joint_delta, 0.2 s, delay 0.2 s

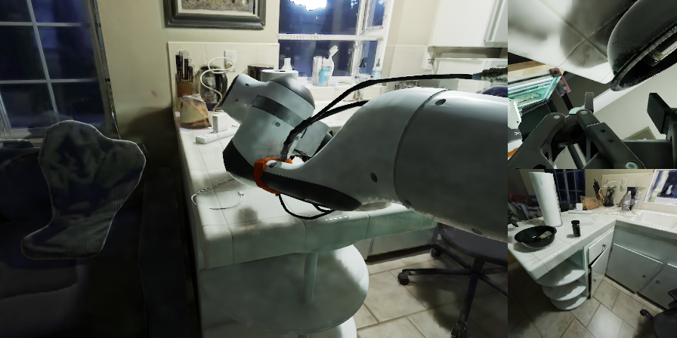R joints -111 -78 92 -94 22 79 136, 499 -45 398, -54 -64 -54, 43 -76 48, 56. Camera 307 582 660, 57 -73 -38, -79 -62 1

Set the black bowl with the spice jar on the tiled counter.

R446526487622470423497531
